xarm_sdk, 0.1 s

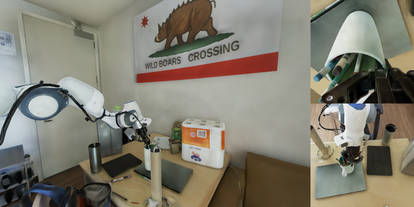R 824 -27 173, 32 -14 -94, 40 92 0, 7. Camera 230 -623 568, 74 66 -11, 66 -75 -2
arm.set_servo_cartesian([823.8, -27.2, 172.7, -179.9, 20.7, 156.4])
arm.set_gripper_position(65)

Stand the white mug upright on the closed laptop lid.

arm.set_servo_cartesian([836.1, -71.2, 179.8, -180.4, 19.8, 156.4])
arm.set_gripper_position(0)
